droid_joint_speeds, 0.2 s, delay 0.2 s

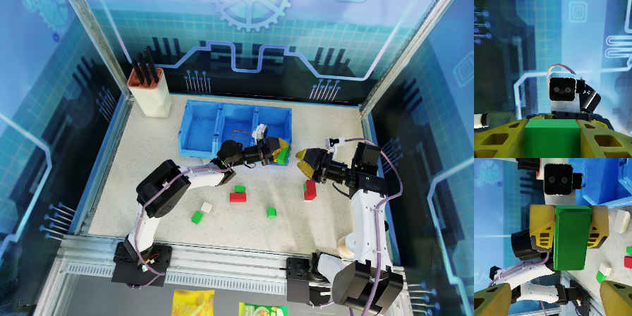R joints -11 70 60 -41 -73 32, 283 -197 288, 36 90 -23, 5 -27 -96, 67. L joints -44 122 73 65 34 -102, 341 -160 261, 18 -96 23, -1 23 97, 31. Camera -84 -30 980, 46 3 -89, 9 -100 1

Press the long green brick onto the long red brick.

[0.00, 0.00, 0.00, 0.00, 0.00, 0.00, 0.30, -0.01, 0.00, 0.01, -0.03, -0.01, 0.03, 1.00]
